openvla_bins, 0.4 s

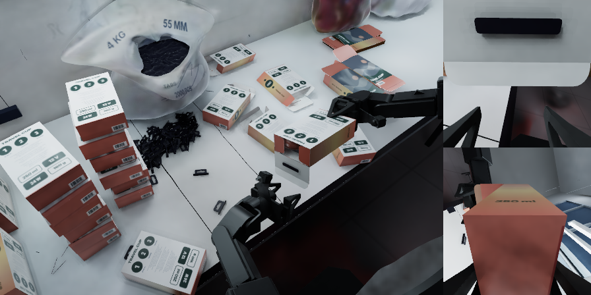R 305 -64 837, -76 42 -49, -13 -85 -52, 55. L 181 122 824, 78 -34 53, 62 34 -71, 66. Camera 832, -1 -66 -75

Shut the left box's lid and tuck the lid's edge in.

128 128 128 128 128 128 128 131 111 122 129 130 127 172
